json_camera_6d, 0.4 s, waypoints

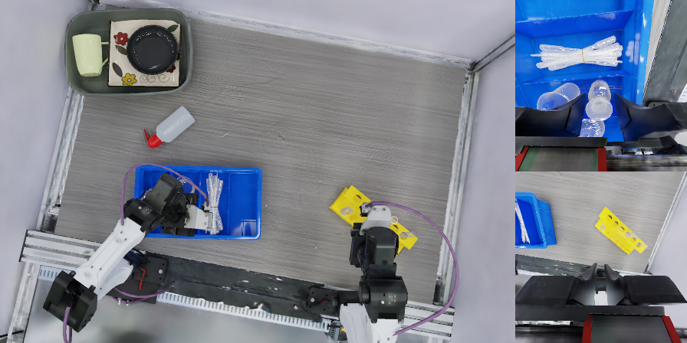R 243 167 1246, 0 -42 91, 100 2 1, 16. L -204 121 1462, 50 15 85, -10 99 -12, 58. Camera 1526, 1 -12 -99
{"right": {"position": [0.243, 0.167, 1.246], "rotation": [0.020, -0.906, -0.423, 1.000, 0.018, 0.009], "gripper": 0.016}, "left": {"position": [-0.204, 0.121, 1.462], "rotation": [0.863, 0.021, -0.505, -0.096, 0.988, -0.122], "gripper": 0.058}}

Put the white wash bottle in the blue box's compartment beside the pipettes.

{"right": {"position": [0.243, 0.167, 1.247], "rotation": [0.019, -0.906, -0.422, 1.000, 0.017, 0.009], "gripper": 0.016}, "left": {"position": [-0.210, 0.125, 1.435], "rotation": [0.878, 0.008, -0.479, -0.095, 0.983, -0.158], "gripper": 0.058}}
